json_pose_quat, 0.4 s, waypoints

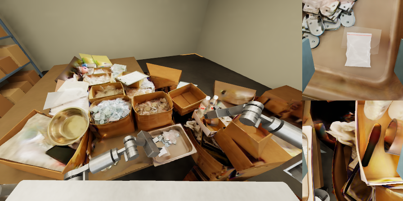R 540 -406 294, 54 10 -83, 18 -98 -1, 73. L 410 -34 138, 30 -53 -79, -88 -48 -1, 64. Base. Camera 72 -1 835, 76 1 -65, 1 -100 -1
{"right": {"position": [0.540, -0.406, 0.294], "rotation": [0.028, -0.954, -0.084, -0.286], "gripper": 0.073}, "left": {"position": [0.410, -0.034, 0.138], "rotation": [0.159, 0.815, -0.483, 0.279], "gripper": 0.064}, "base": [0.000, 0.000, 0.000]}

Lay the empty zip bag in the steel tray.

{"right": {"rotation": [0.029, -0.954, -0.083, -0.287], "gripper": 0.072}, "left": {"position": [0.404, -0.018, 0.149], "rotation": [0.159, 0.818, -0.471, 0.288], "gripper": 0.065}, "base": [0.000, 0.000, 0.001]}
